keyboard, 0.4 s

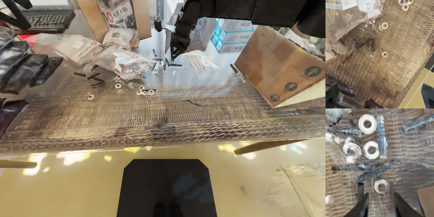R 48 295 448, -26 96 3, 10 -1 100, 30. L -264 83 261, 18 98 11, 49 1 -87, 99. Base. Camera 332, 0 86 50, 100 0 0

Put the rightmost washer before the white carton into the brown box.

R> a2 f12 w1
